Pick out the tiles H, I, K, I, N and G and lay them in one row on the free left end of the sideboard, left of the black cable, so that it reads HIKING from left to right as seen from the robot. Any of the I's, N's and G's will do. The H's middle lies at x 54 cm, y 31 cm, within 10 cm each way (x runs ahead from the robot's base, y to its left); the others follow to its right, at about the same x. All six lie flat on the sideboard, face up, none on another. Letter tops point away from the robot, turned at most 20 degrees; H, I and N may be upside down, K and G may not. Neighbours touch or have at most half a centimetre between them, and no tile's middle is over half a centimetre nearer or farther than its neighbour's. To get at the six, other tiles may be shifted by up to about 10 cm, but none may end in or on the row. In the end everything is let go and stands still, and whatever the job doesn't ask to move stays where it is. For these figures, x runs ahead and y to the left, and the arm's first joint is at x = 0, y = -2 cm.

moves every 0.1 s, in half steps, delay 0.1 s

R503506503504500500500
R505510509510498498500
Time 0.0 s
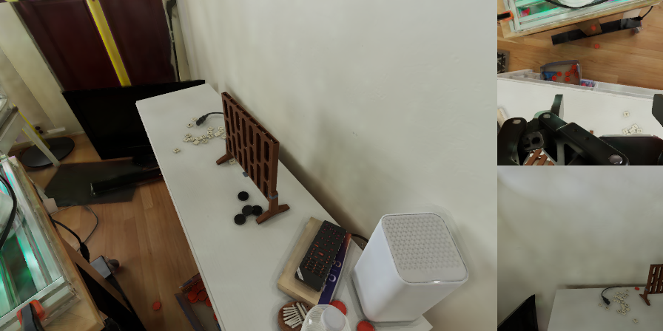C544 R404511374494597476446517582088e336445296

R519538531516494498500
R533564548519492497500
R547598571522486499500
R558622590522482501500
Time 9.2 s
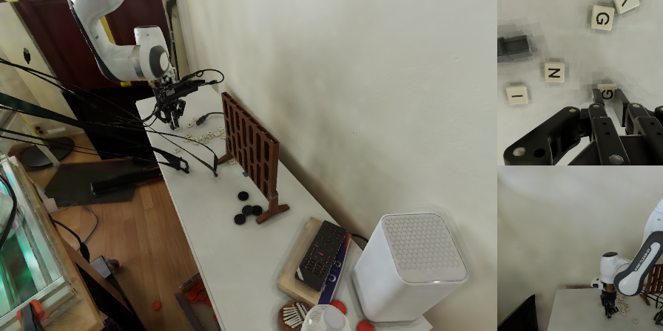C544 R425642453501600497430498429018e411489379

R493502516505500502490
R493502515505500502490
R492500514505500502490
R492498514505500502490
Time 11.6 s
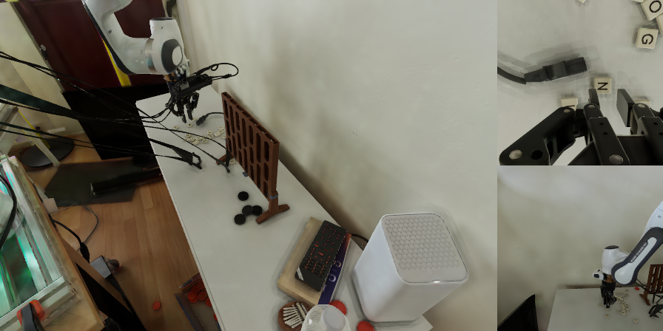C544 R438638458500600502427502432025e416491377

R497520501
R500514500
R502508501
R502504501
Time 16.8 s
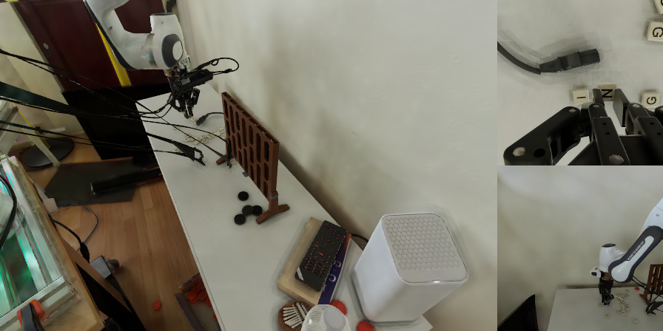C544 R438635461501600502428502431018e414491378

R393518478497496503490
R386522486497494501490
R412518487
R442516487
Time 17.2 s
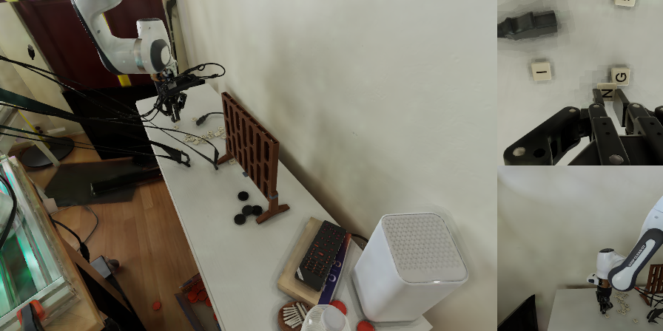C544 R424639460499600500430500429018e411490380

R476510489
R498508495
R509508495
R511508496
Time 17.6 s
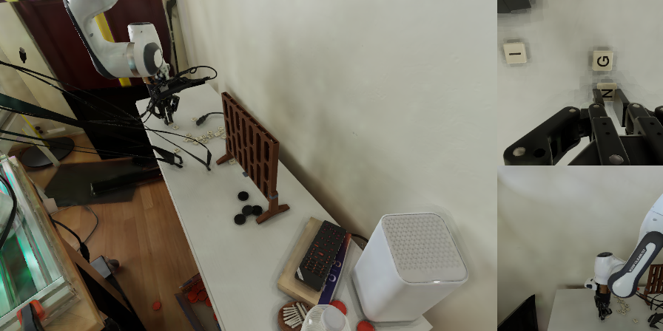C544 R418641460499600500431499428018e409490382

R510508498
R510508498
R509506500
R507504499
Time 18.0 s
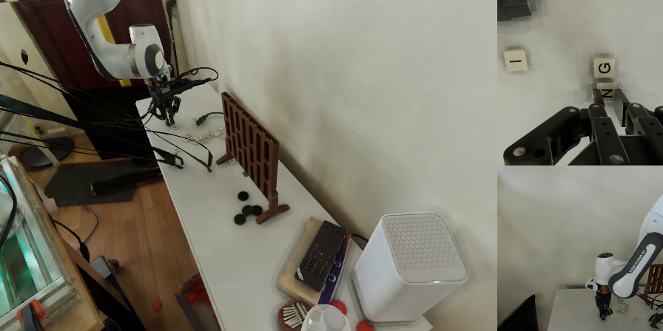C544 R420642459500600499430499428018e409491382

R504502500
hold
hold
hold
R502500501500500500514
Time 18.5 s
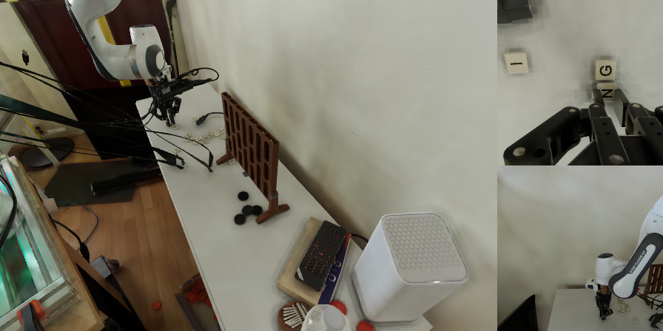C544 R420642459500600500431500428018e409491382

R502500501500502500514
R500488500500502500514
R497474501501502503506
R505464504501500503500
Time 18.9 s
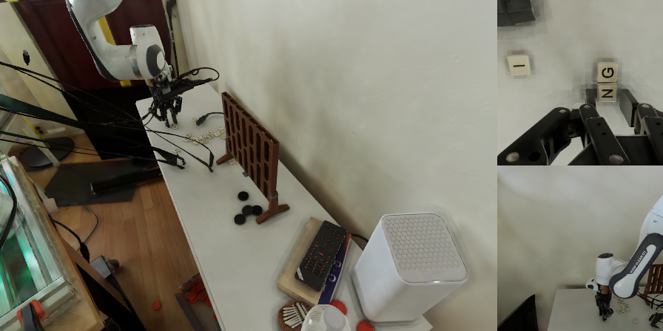C544 R421642459500600500430500428032e409491381

R513456506
R547456517498494499500
R574462525496490500500
R595470532496486500500
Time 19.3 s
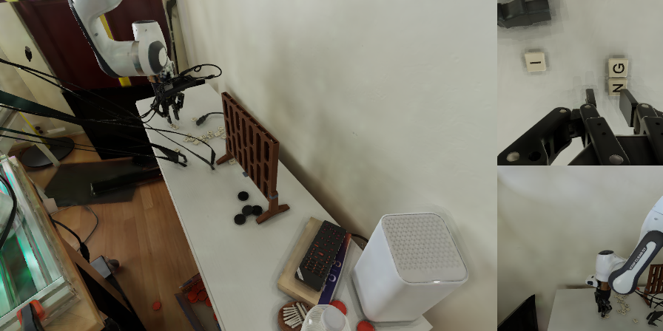C544 R426638462501600502430502428031e412491380

R603480540495486502500
R577504534496488505500
R547524528495490506500
R514534517495492506500
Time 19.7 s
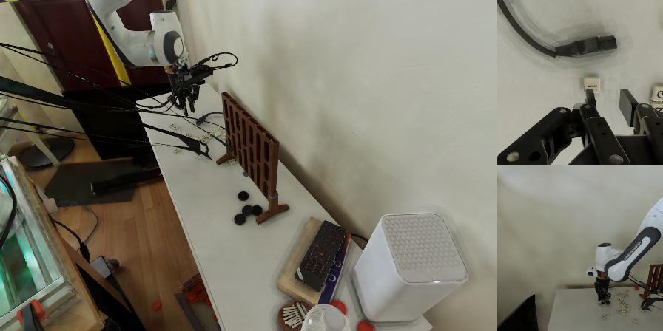C544 R442635467503600502434503425031e415495379

R495534511496494509500
R488526508497496507500
R489516504495496506500
R490506502496496505500
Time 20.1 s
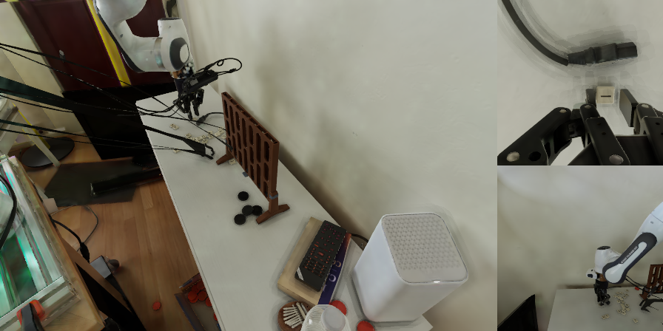C544 R442640468502600502434503425031e416500380

R490502502496496505500
R488498501496496505500
R488498501496496505500
R488496501496496505500
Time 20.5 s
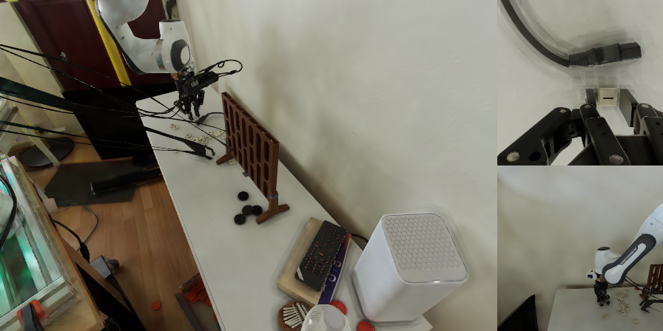C544 R442641468502600502434503425031e416501380

R487496499496496505500
R489498500496496505500
R492498499
R496498500
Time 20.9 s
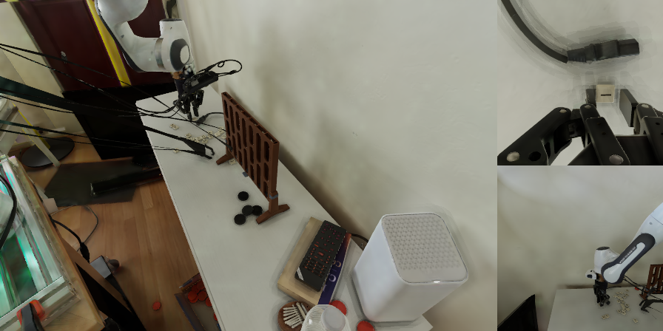C544 R441641468500600501435501424031e416501380

hold
hold
hold
hold
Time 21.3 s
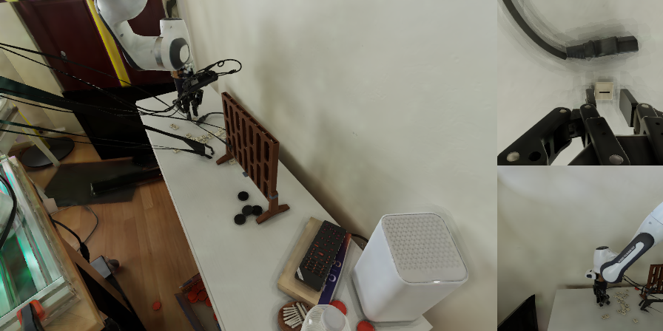C544 R441640468500600500436500424031e415501380

R503506499
R504510502
R504512502
R504514502
R502512501
R503508499
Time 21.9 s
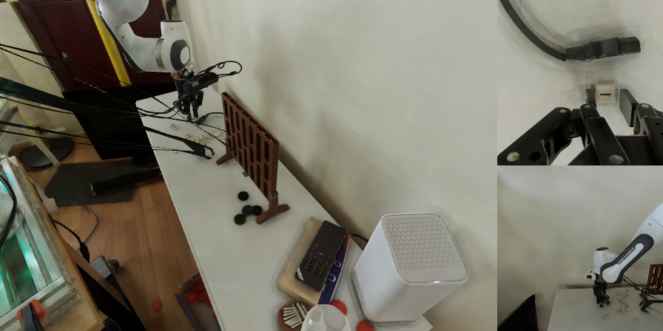C544 R441642468499600500435499424031e416502381

R502506501
hold
hold
hold
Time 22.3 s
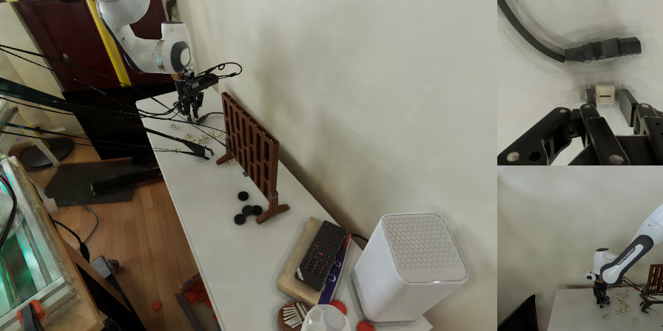C544 R441643468499600500435499424031e416503381

hold
R502500501501500498468
R502500501501500498468
R503488499501500498472
R504476500501500498482
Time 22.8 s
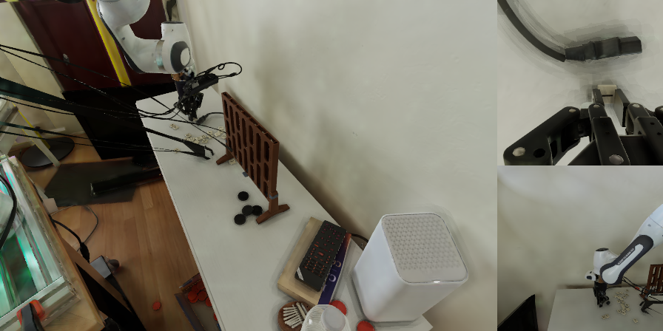C544 R441643468499600500435499424018e416503381

R495464498501500498482
R484452493501502498482
R437454478498504499490
R394458463498508499490
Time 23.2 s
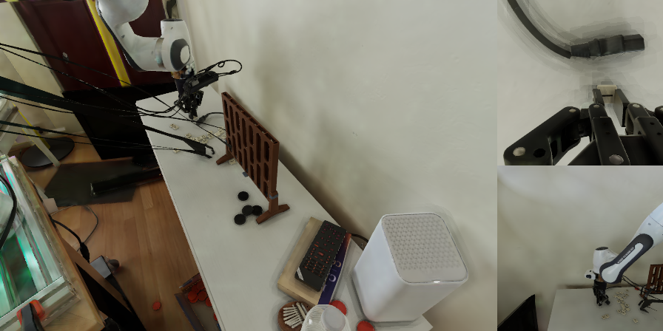C544 R440641469500600500436500423018e415502381

R360478450498512499490
R348494443501514498490
R385502444499512497490
R424504450500510496490
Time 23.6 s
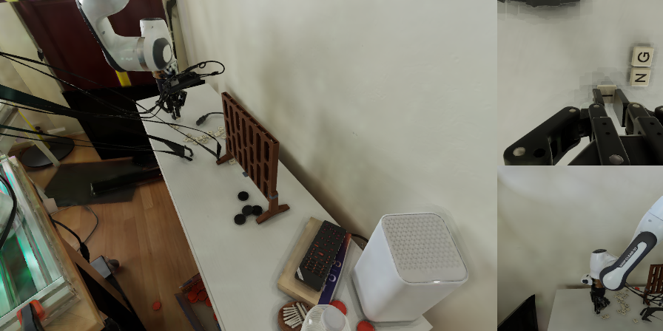C544 R419641466498600499433498426018e410495383

R470498465502506496490
R498494479502506495490
R510492487502504495490
R512494488
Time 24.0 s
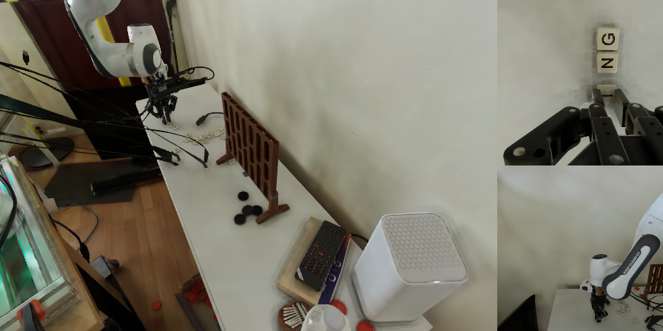C544 R415643464498600499431498427018e407494384

R510494487
R510496487
R508496486
R508498486
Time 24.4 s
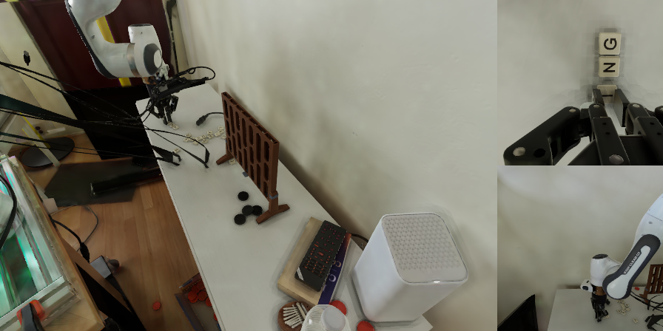C544 R416643463499600499431498427018e407494384

R506498487
R506496487
R504496486
R504496486
R502496486
R499496487
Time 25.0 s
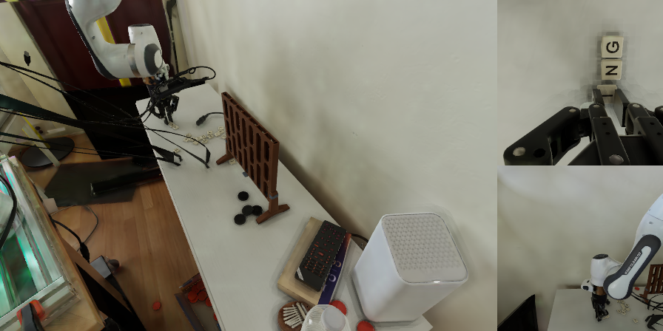C544 R417643463500600500431500428018e407493384

R499498488
R497498492
R497498497
R497498501
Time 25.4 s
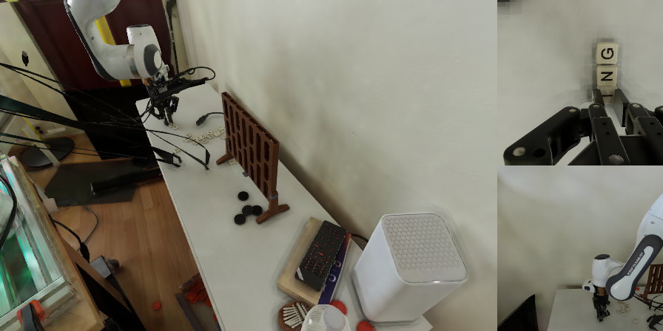C544 R417643461501600500430500428018e407493383

R498498504
R498498504
R498498504
R498498504
R498498504
R498498504
R498498504
R498498504
R499498506
R501498507
R504498506
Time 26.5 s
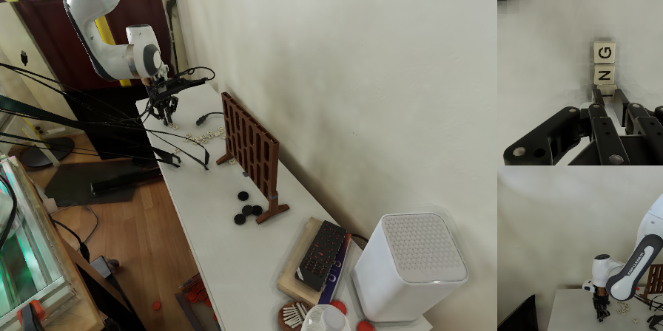C544 R416643461500600500430500428018e408492383

R506498507
R504498506
R504500506
R504500506
R505500504
R503502503
hold
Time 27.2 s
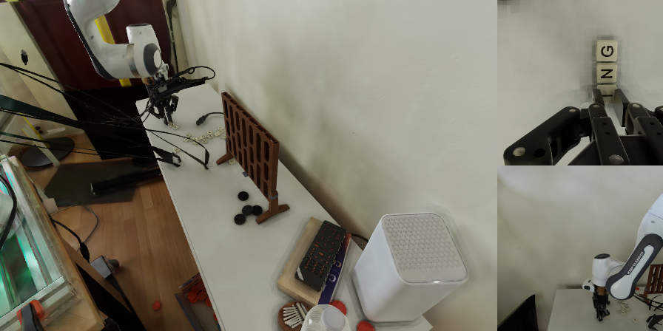C544 R417642462500600500430500428018e408492383

hold
hold
hold
hold
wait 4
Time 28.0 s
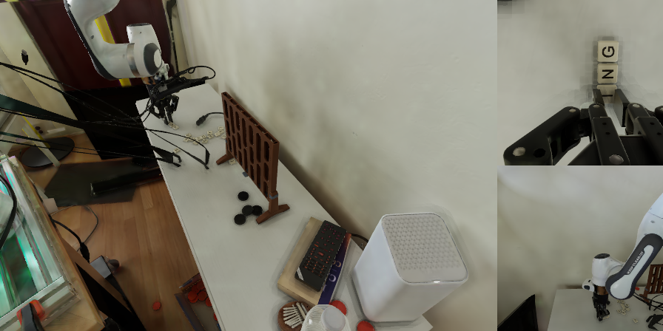C544 R417642462501600500430500428018e408492383

hold
hold
hold
hold
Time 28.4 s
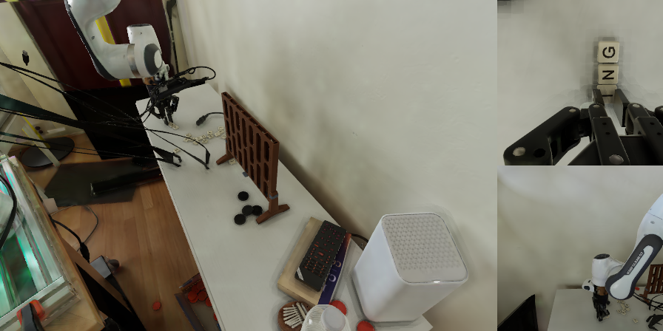C544 R417642462500600500430500428018e408493383

hold
hold
R500498500499500502517
R500498500499500502517
R500486500500500500517
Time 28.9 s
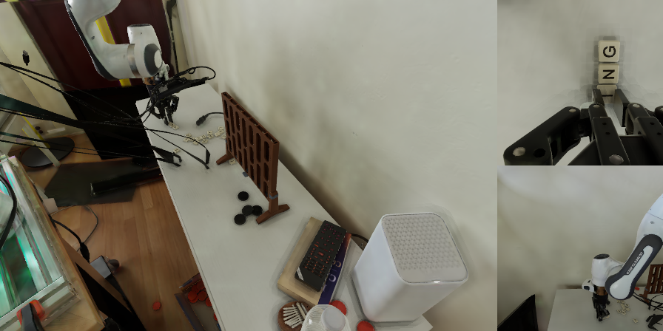C544 R417642462500600499431500428021e408493383

R500474500502502501509
R509458495502504501500
R518442490500508500500
R553436471500522500500
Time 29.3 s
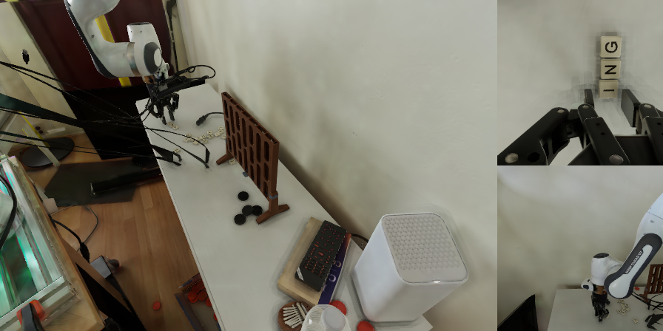C544 R417641464500600500430500428034e408492383

R582436454500534500500
R611448434499548502495
R629460422497558501495
R635474418498564499500
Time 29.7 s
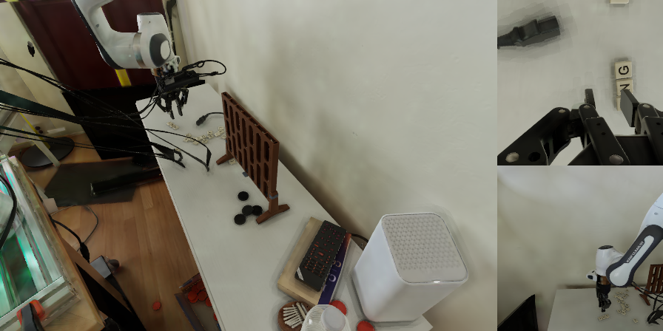C544 R432634459499600501418500443029e412488378

R635484420498566499500
R624504429498562499500
R617518439499560497500
R587528458499546497500
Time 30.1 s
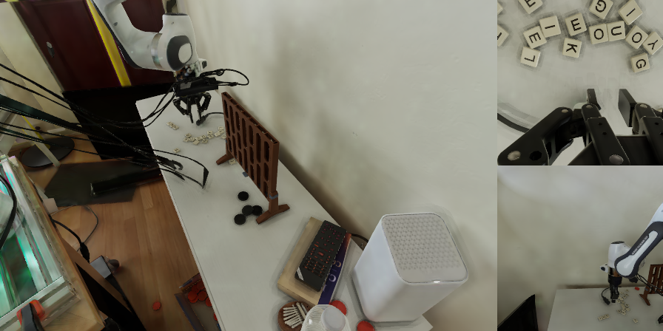C544 R450634450499600500406499466029e417487373

R557534475499534497500
R528536491501520498500
R513532501501512498500
R507524503501508498500
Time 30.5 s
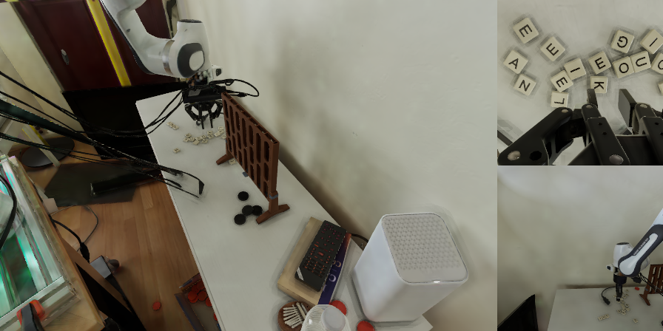C544 R459637445499600499402499480029e420490372

R509518504501508498500
R509512504502508496500
R508510501502508496500
R508506501502506496500
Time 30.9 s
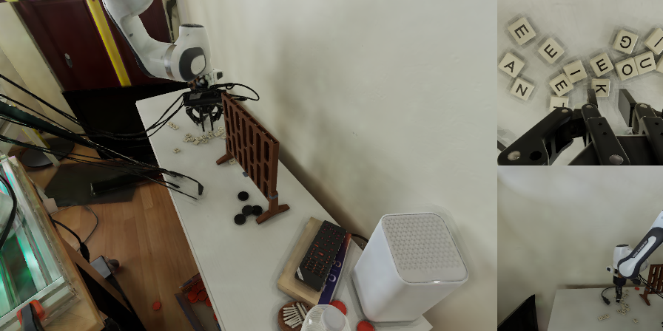C544 R459640445498600499402498481029e421493372

R506504501502506496500
R508504501502506496500
R508502501502506496500
R508502501
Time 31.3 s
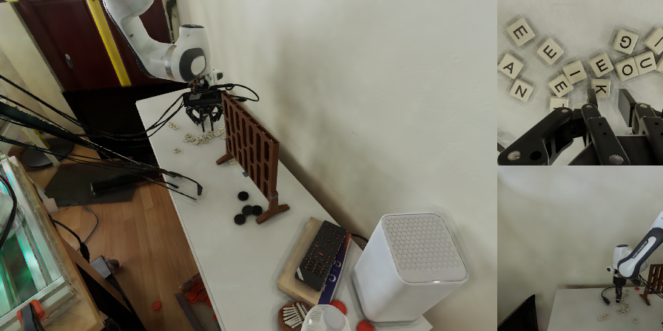C544 R459640445498600499402498482029e421493372

R505502502
R504502502
hold
hold
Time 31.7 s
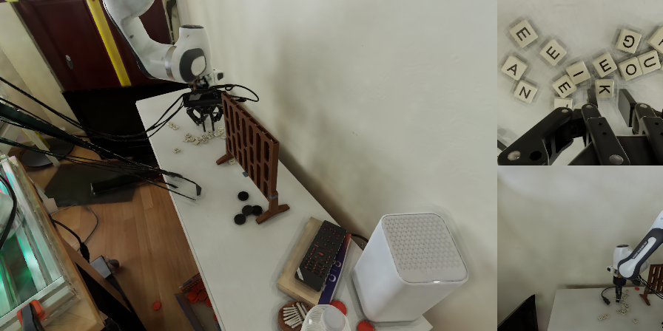C544 R460641445500600500401500484029e421493373

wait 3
R500504500
R502508501
R502512501
R502514501
R502512501
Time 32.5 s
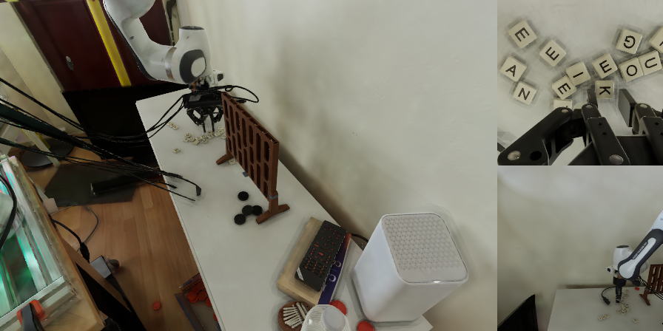C544 R460641445500600500401500484029e421494373

R502510501
R502506501
R501502503
R503502503
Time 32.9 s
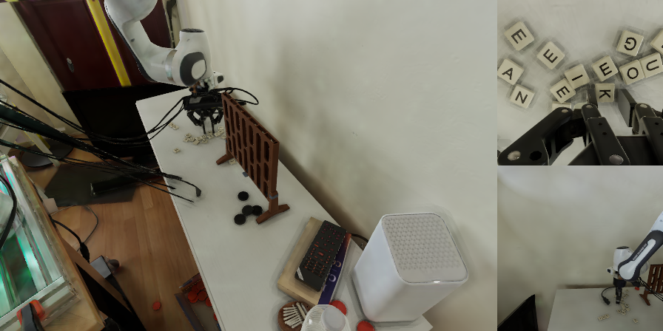C544 R460643445500600500401500484029e421495373

hold
hold
hold
hold
hold
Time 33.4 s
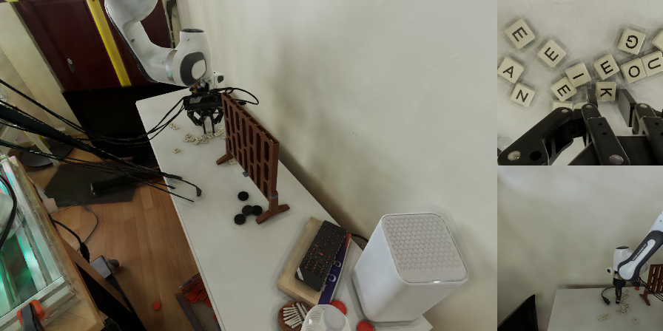C544 R460643445500600500401500484029e421495373

hold
hold
hold
R499498497500500500471
R499498497500500500471
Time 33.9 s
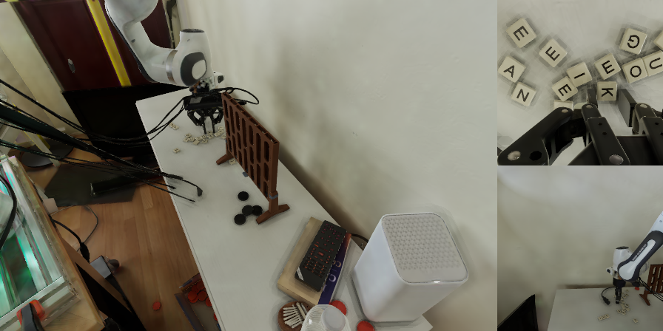C544 R460643446500600500401500484026e421495373

R499488497500500500474
R497476497499500502482
R486476502499500502482
R473476506499500502482
R461484509
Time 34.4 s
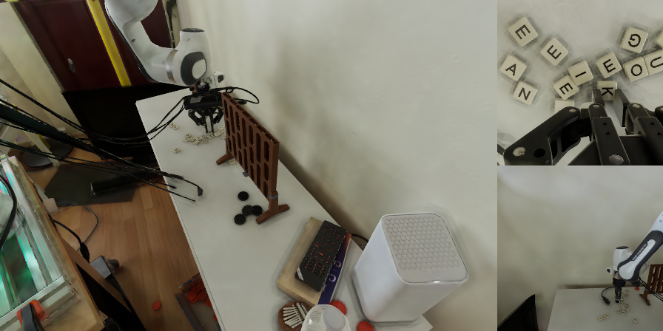C544 R460643446500600500401500484018e421495373

R451490511
R462494507
R476496505
R491496500
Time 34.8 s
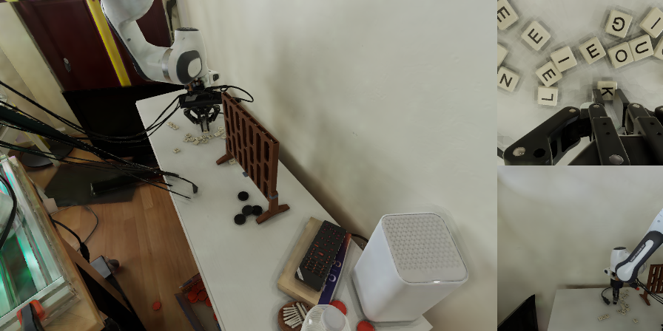C544 R455643449500600500401500483018e419495375

R499498497
R501498498
hold
R500498500500502500514
R500498500500502500513
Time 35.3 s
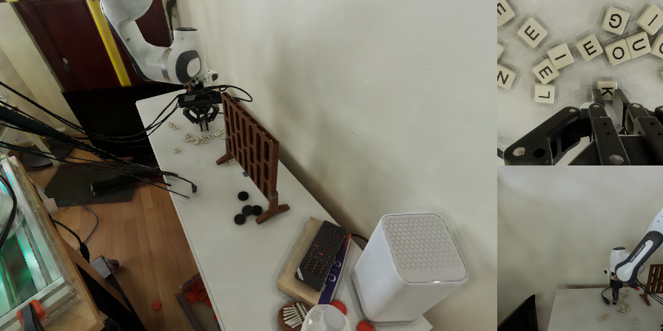C544 R455643449500600500401500483018e419495375

R500486500500502500513
R500474500500500500506
R502466496500506500500
R502460495499512502500
